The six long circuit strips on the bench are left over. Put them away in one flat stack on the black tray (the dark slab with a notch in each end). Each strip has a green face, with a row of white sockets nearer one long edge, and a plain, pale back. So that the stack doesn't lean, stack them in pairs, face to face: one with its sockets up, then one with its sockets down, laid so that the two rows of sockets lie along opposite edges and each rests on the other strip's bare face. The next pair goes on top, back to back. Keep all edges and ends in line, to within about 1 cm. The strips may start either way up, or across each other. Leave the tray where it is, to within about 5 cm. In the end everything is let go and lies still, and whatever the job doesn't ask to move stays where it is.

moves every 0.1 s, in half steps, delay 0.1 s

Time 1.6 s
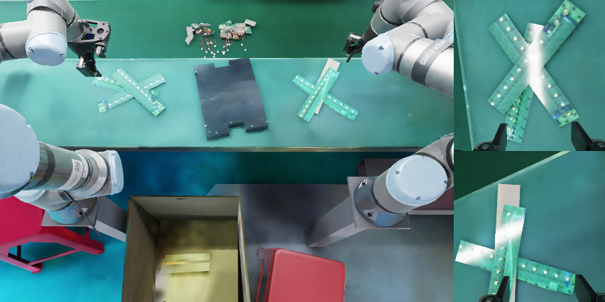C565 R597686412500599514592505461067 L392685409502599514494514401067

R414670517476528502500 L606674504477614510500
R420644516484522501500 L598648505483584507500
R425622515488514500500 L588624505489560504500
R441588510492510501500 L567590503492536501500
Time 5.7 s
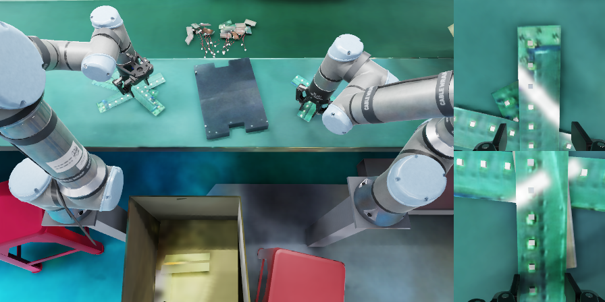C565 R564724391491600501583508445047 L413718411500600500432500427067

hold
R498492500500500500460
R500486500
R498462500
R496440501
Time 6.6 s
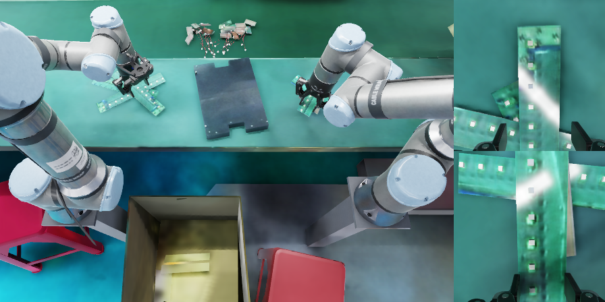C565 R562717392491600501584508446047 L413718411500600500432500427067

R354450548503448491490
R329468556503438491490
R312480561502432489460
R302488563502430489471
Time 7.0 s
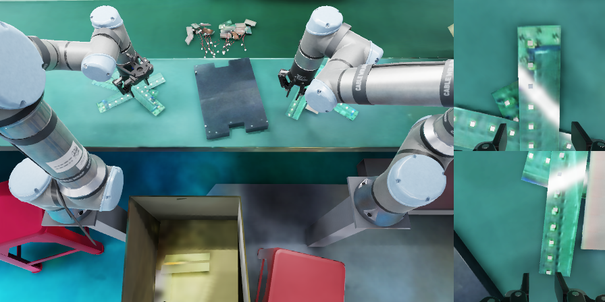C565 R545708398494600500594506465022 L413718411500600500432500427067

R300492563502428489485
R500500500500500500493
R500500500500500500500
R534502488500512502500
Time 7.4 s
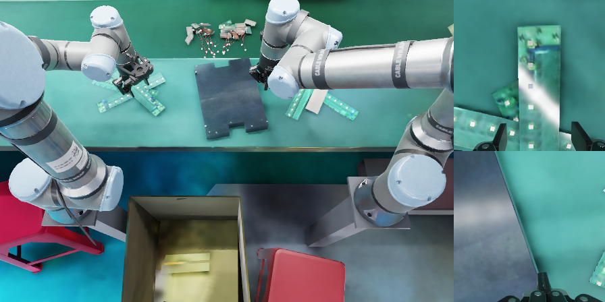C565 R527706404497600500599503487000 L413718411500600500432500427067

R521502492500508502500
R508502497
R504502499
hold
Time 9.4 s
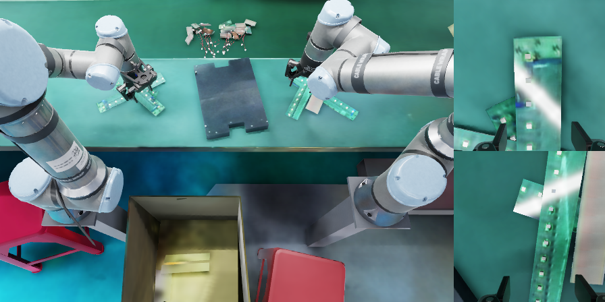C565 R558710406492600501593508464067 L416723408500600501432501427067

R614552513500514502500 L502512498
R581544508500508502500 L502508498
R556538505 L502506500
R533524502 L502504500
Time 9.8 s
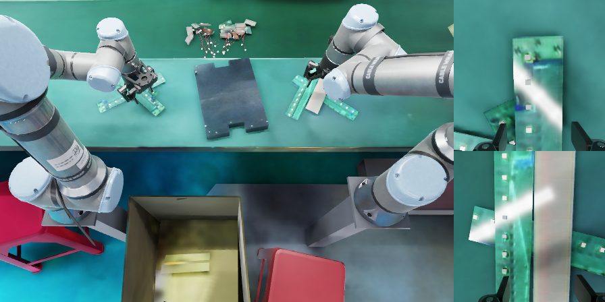C565 R573716408490600502590509457067 L416725408500600501432501427067

R518516501
R510508500
R504506499
hold
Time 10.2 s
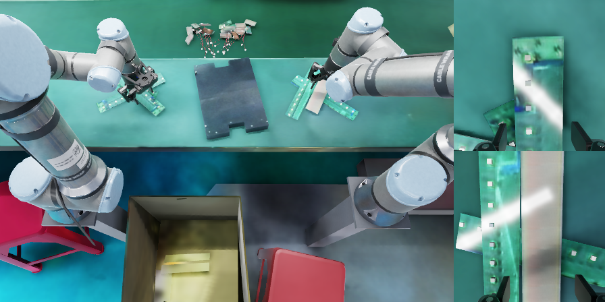C565 R576718408490599502590510457067 L416725408500600501431500427067

hold
hold
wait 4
L500500500500500500476
L500500500500500500476
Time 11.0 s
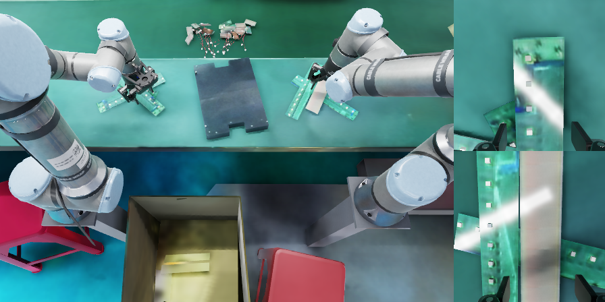C565 R576718408490600502590510457067 L416725408500600501431501427067

L500500500500500500476
hold
L500500500500500500490
hold
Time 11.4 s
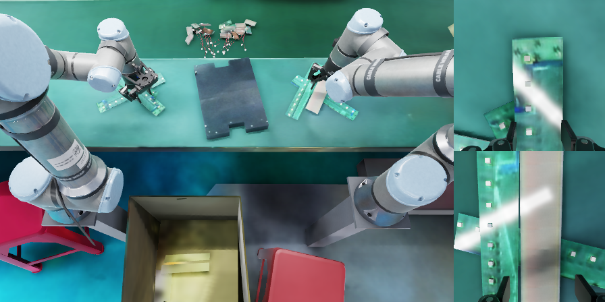C565 R576718408490600502590510457067 L416725408500600501431501427048

hold
hold
L500494500500500500460
L500486500
L500462500
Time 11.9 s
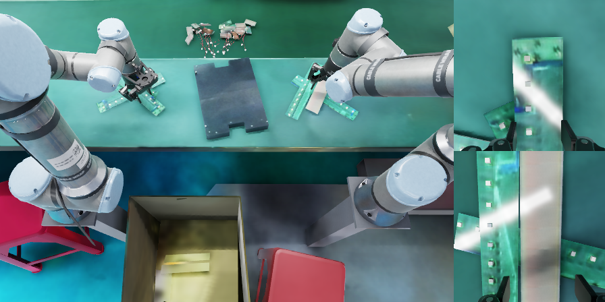C565 R576718408490600502590509457067 L416725408500600501431500427047

L500440500
L516418497500504500490
L530404495500508500490
L567410490500516500490
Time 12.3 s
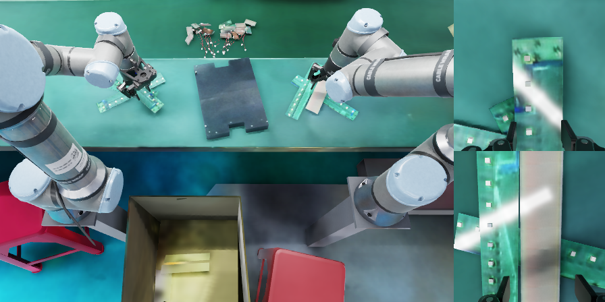C565 R576718408490600502590509457067 L416719408500600501431500427047

L601422485500524500490
L639444480500534500490
L666462475500542502490
L686474474498546502490
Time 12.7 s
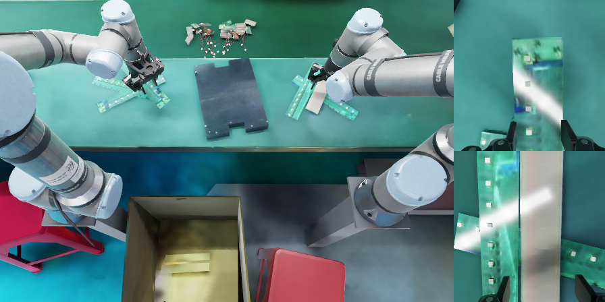C565 R576718408490600502590510457067 L427709406500600501425500434047

L698484470498550502490
L704488469498550502490
L706492469498550502490
L706492469498550502490
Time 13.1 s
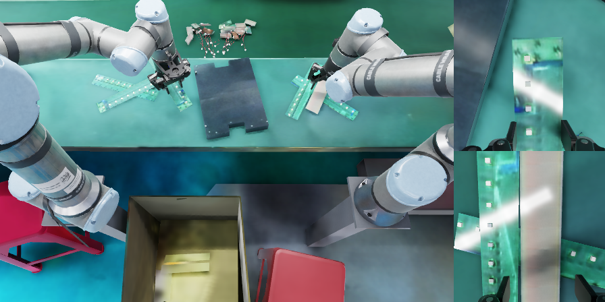C565 R576718408490600502590510457067 L447707404500600500414500448047

L704494469498550502490
L686494472498546502490
L668496473498542502490
L628496478500532500490
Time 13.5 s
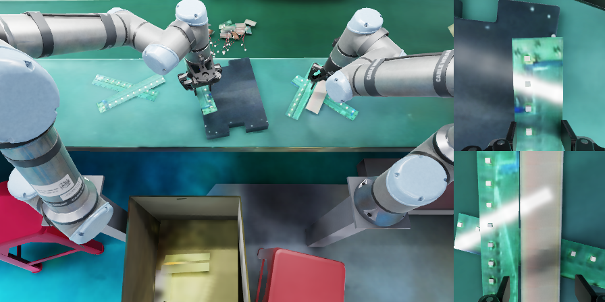C565 R576718408490600502590510457067 L474706400499600500405499469047

L593498484500524500490
L557500490500516500490
L534500494500510500490
L518502497
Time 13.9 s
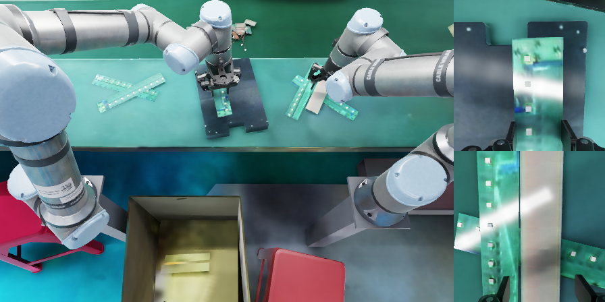C565 R576718408490600502590510457067 L487705398499600500402499480047

L508502499
L504502499
hold
hold
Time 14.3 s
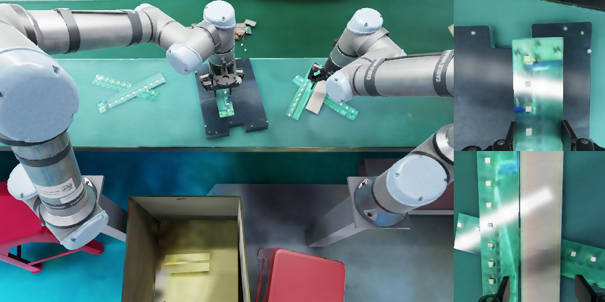C565 R576718408490600502590510457067 L489705398499600500402499482047

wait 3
R500504500 L502504500
R500510500 L506510501
R498524500500502498500 L521526503
R498538498 L535540504500498500490
R497544496 L544554507
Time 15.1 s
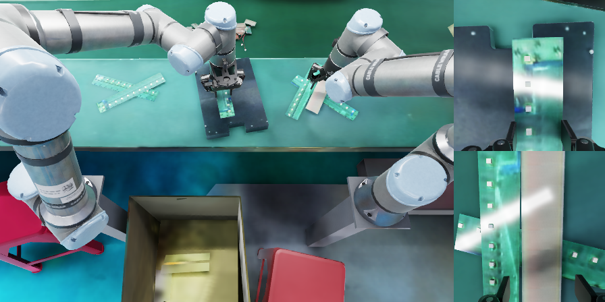C565 R576719408490599502590510457067 L490707398498600500402498482047

R497544496 L546564506
R499536496 L538562506
R499526496 L527558503
R500518498 L516548501
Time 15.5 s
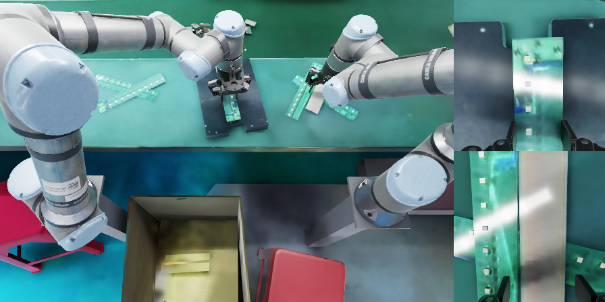C565 R575724408491600502589509456067 L495714398498600500402498481047

R502510498 L508538501
R502506498 L504526501
R502504498 L502520500
R502504498 L500512500
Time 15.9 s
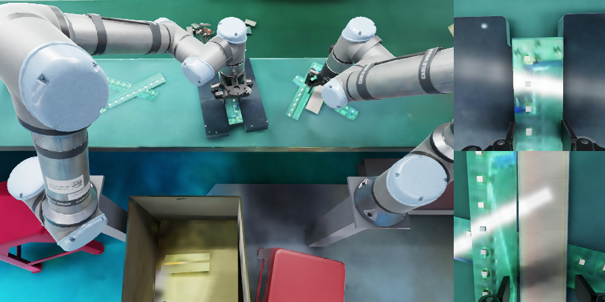C565 R575725408491600502589509456067 L496718399498600500402498481047

L500506500
hold
hold
hold
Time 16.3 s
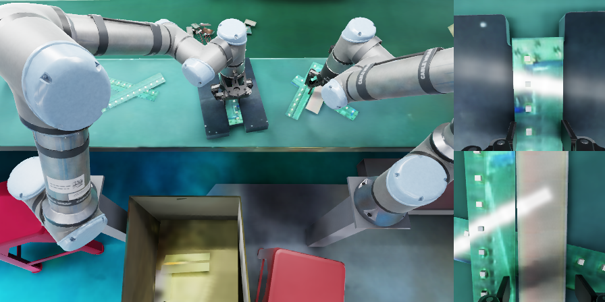C565 R575726408491600502589509456067 L496719399498600500402498481047

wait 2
R500498500498500500476 L500500500500498500530
R500498500498500500475 L500500500500498500530
R500498500498500500476 L500500500500498500530
L500500500500500500530
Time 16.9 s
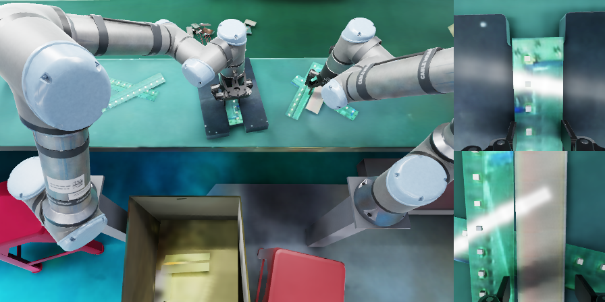C565 R576726408491600501589508456060 L496720399498600500402498481050

R498500502500500500490 L500500500500500500524
L500500500500500500509
hold
hold
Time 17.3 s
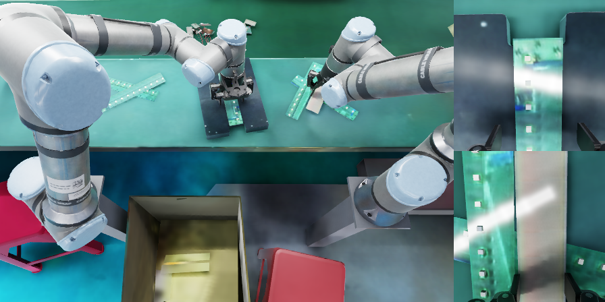C565 R575726408491600501589508456047 L496720399498600500402498481077

hold
R500498500500500500460 L500494500
L500488500
R504492497 L494468501500496500500
R506486497 L488448502502492500500
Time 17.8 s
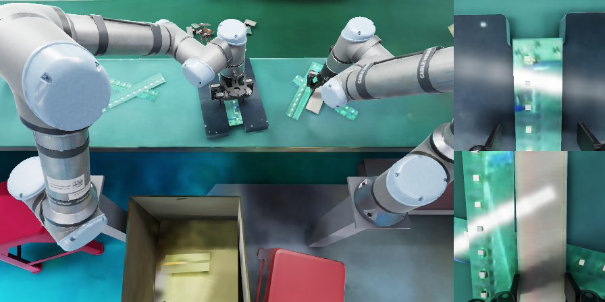C565 R575726408491600501589508456047 L496720399498600500402498481077

R508468497 L459434511502472500500
R510452496 L432430518502452500500
R501436494500498500490 L389446527502422500500
R490424492502494500490 L354462535502400500500
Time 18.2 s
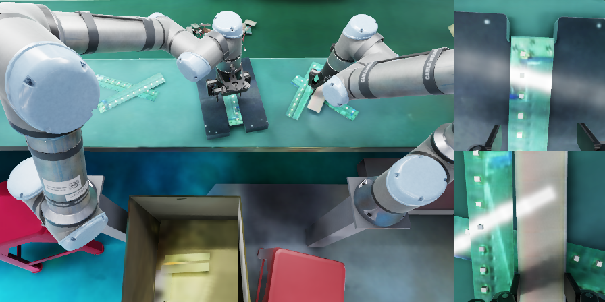C565 R576723407491600501589508456047 L492713399498600500404498471077

R459426489502486498490 L326478540502380500500
R430432484501476496490 L309490545502368500500
R393446480501466496490 L299498547502360500500
R366458475501458494490 L293502548502356500500
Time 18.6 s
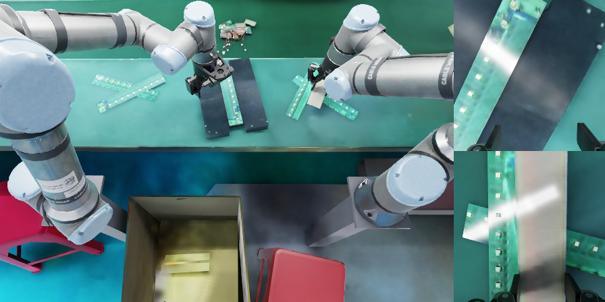C565 R572714406492600501591508460047 L473710404499600500428499431077

R345468472503452493490 L291504548502356500500
R332474470503450491490 L289504547502354500500
R326480467501448492490 L291506546502356500500
R324482468500446490490 L293508546502358498500
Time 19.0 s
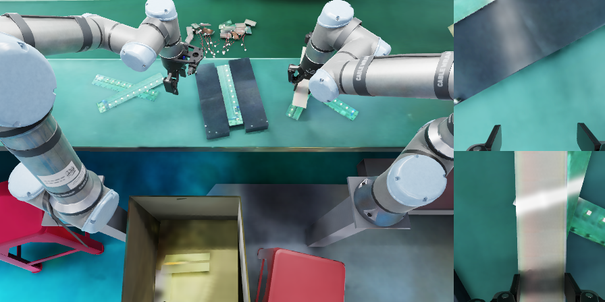C565 R557710404494600500597506476047 L451710409499600499473499404077

R322484468500446490490 L305518544502374498500
R324484468499446492490 L316526540502388498500
R338486469499450492490 L346538535500418500500
R355486472499456494490 L373544528500442500500
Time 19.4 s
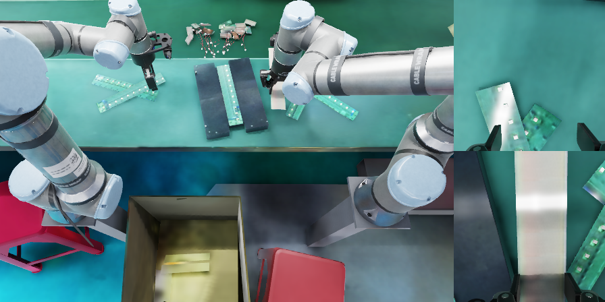C565 R533707400499600500600501500047 L424713415500600499534500406077

R391490478499466494490 L408540520500464500500
R420492483499476496490 L437534513500480500500
R452496490500484498490 L461524507500490500500
R473498495500490498490 L478514504
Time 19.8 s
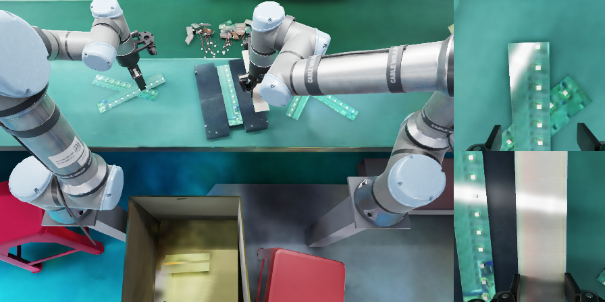C565 R518706397501600499599499516047 L411717418500600499551500414077

R485500496 L488508502
R494500499 L494504501
hold
hold
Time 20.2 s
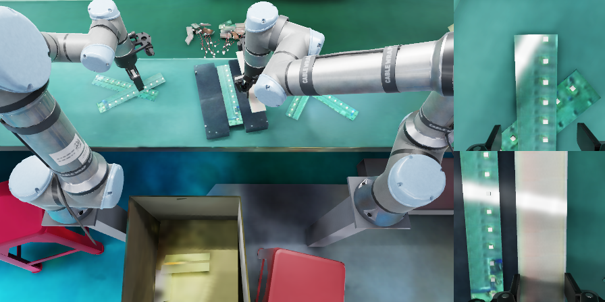C565 R516706397501600499598499519047 L410719418500600499552500414077

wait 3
R494502499 L502504500
R485506496 L502508500
R458516491 L502524502502500502500
R433524487 L502536500
R410536483 L502542500
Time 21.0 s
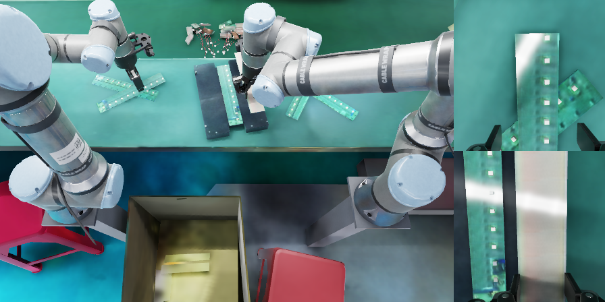C565 R514707396502600499598498519047 L409720419500600500552500415077

R395546482 L502542500
R406552482 L502532500
R422556485 L502524500
R447552489 L502514500
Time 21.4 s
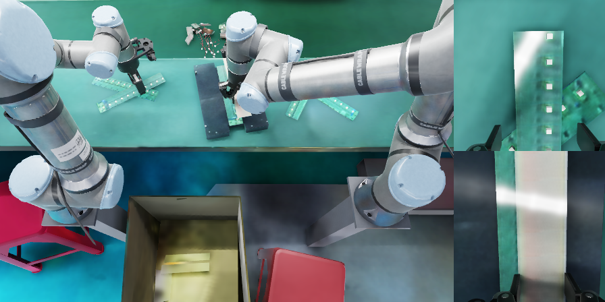C565 R503712394502600499598498519047 L409725419499600500552501415077

R468546493 L500508500
R481534497 L500504500
R489524498
R496514499
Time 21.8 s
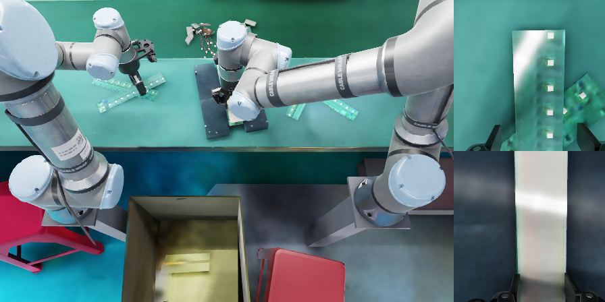C565 R498717393502600499598498519047 L410726419499600500552501415077

R498508498
R500506498
hold
hold
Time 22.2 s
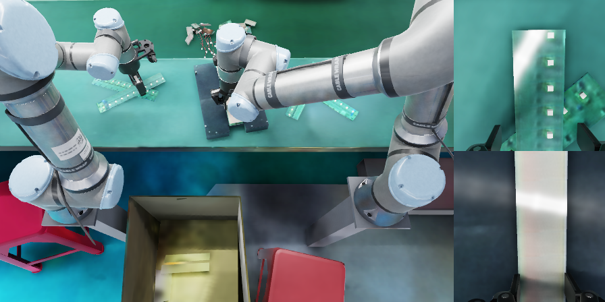C565 R497719393502600499598499519047 L410726419499600500552501415077

hold
hold
hold
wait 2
R500498502500502500530 L500500500502500500466
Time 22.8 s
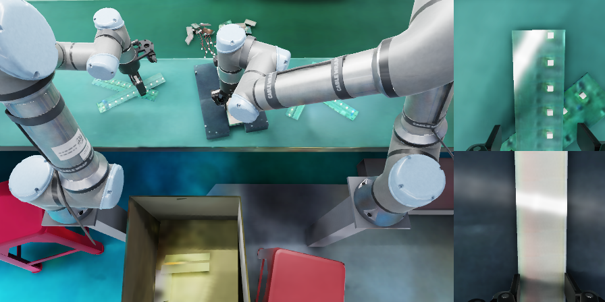C565 R498719393502600499598499519047 L410726419499600500552501415077

R500498502500502500530 L500500500502500500466
R500498502500502500530 L500500500502500500466
R500498500500500500530
R498498500500500502524 L500498500500500500481
